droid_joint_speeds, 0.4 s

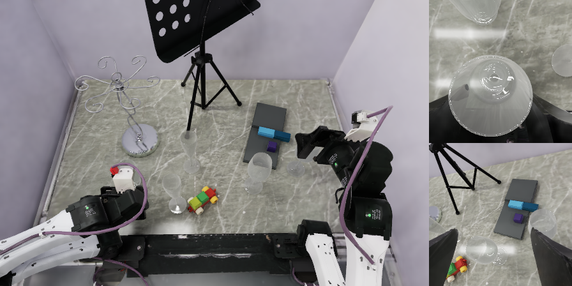R joints -7 31 59 -41 -14 16, 206 -275 359, 97 13 -20, 7 -95 -29, 90. L joints -62 32 29 -67 -37 -56, 116 248 107, 68 3 -74, 2 -100 -2, 68. Camera -180 5 966, 52 -3 -85, -2 -100 2

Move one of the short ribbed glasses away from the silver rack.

[0.00, 0.00, 0.00, 0.00, 0.00, 0.00, 0.00, 0.05, -0.05, -0.14, 0.17, 0.04, 0.10, 0.46]
